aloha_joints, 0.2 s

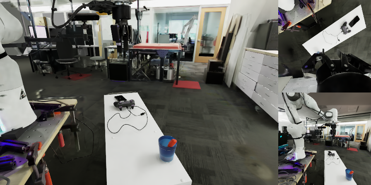R joints 0 -21 17 -142 10 123 38, 411 136 428, 0 4 -100, 47 88 4, 56. Camera 400 -545 485, 11 93 -36, 99 -12 0
[-0.005, -0.368, 0.291, -2.479, 0.167, 2.149, 0.658, 0.64]

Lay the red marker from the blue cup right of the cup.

[-0.080, -0.263, 0.340, -2.450, 0.041, 2.223, 0.846, 0.64]
